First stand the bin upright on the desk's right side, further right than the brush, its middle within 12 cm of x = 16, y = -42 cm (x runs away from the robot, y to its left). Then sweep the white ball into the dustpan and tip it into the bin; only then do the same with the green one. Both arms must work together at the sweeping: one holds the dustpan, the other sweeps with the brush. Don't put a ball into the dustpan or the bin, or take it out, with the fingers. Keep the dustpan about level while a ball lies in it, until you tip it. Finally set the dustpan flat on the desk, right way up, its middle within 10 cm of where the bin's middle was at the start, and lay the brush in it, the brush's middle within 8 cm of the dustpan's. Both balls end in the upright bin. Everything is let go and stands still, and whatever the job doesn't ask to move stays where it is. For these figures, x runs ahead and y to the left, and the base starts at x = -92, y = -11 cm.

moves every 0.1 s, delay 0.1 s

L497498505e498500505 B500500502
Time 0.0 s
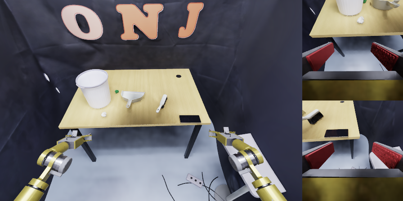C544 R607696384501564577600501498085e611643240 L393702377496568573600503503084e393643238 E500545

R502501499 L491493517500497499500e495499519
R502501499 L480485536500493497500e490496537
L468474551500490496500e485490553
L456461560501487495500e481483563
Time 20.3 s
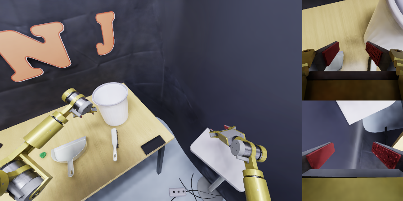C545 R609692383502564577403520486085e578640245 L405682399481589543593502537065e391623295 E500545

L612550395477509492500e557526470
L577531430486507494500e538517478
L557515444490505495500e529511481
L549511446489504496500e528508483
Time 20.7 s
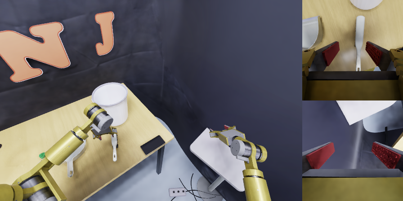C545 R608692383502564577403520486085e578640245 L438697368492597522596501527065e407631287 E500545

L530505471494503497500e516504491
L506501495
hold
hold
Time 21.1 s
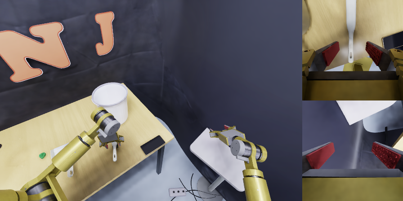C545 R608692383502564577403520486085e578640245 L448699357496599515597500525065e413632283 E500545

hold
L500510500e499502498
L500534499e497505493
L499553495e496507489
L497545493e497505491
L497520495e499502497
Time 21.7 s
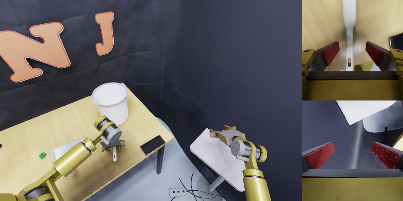C545 R608692383502564577403520486085e578640245 L449711357497599516597499524065e412634280 E500545

L499503499
hold
hold
hold
L500500500499500500460
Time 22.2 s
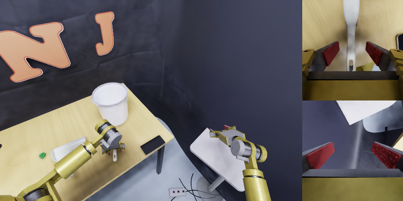C545 R608692383502564577403520486085e578640245 L448717356496599515597500524065e411635279 E500545

L500500500499500500460
L500500500500500500460
L500500500500500500465
L500500500500500500482
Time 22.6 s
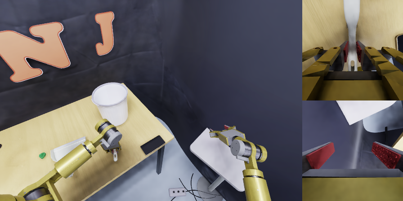C545 R608692383502564577403520486085e578640245 L448716356496599515597500524018e411635279 E500545

L500500500500500500483
L500500500500500500483
L500494500
L500488500
L501487501
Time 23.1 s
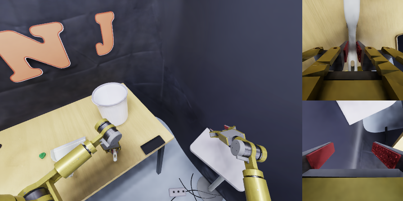C545 R608692383502564577403520486085e578640245 L448715356495599515597501524018e411634280 E500545

L501487501e488495511
L500486501e485494513
L497485502500501500490
L500486501
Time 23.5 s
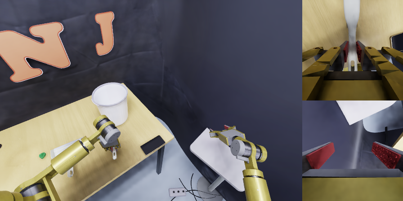C545 R608692383502564577403520486085e578640245 L448709356496599514597501524018e408633283 E500545

L501486501
L501492501e495496507
L500498500e494497506
hold
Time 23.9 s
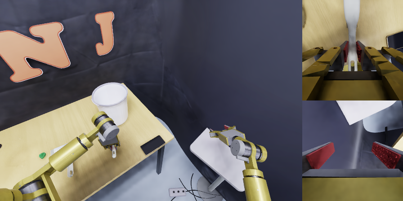C545 R608692383502564577403520486085e578640245 L448705356496599514597500524018e407632285 E500545

hold
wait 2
L477498505502502504490e493502497
L426493512506507513490e475508487
L388485513508510521490e462512478
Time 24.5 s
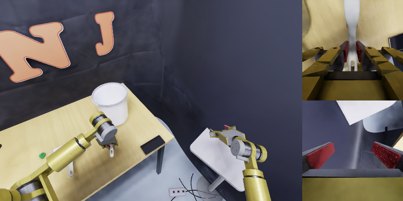C545 R609692383502564577403520486085e578640245 L440704358492598517598505520018e403633284 E500545

L406484507505507518490e468508481
L458493501502502508490e486503491
L492499500
hold
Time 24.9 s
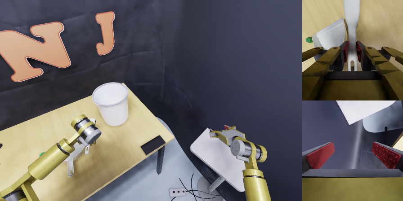C545 R608692383502564577403520486085e578640245 L410699361475594524597523513018e393636278 E500545

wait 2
B499504506
B498509511
B496514516
B495517518
B494519520
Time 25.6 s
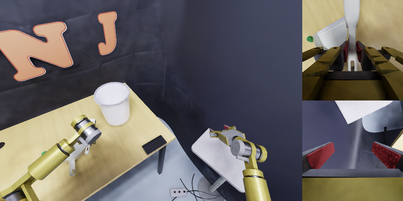C545 R607692383501564577403520485085e577640245 L409699360475594524596523514018e393636277 E500545

B494519521
B494519521
B495519521
B495519521
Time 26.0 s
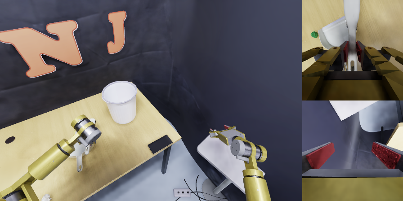C544 R605687386500564577403520484085e577636247 L407695360474594524596523515018e392631276 E500545

B495519521
B495519520
B494519521
B494519521
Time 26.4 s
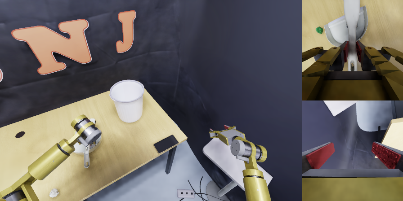C545 R604690382501564577403520485085e575639243 L406698357474594524596523514018e390634274 E500545

B494519521
B495519521
B495519521
B495519521
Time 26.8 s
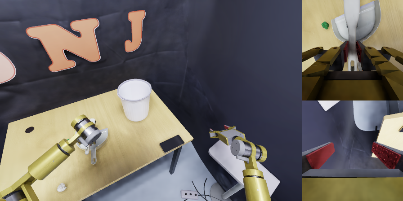C544 R601691385502564577403520486085e571640247 L403699363475594524596523513018e386635280 E500545

B495519521
B495519520
B495519521
B494519521
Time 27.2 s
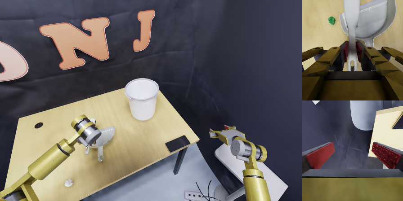C544 R604690385501564577403520485085e575639246 L406698361474594524596523514018e390634277 E500545

B494519521
B494519521
B495519521
B495519521
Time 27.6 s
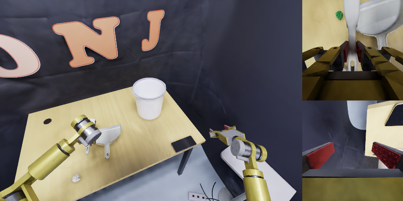C545 R603693381501564577403520484085e574642242 L405701356474594524596523514018e389637273 E500545

B495519520
B495519520
B495519521
B495518521
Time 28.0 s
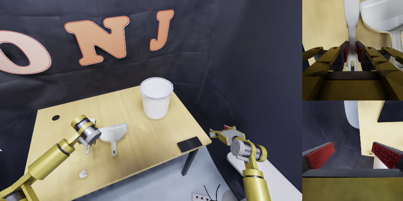C544 R606690381501564577403520484085e578639242 L408698356474594524596523515018e392634273 E500545

B495518521
B495518521
B495519521
B495519521
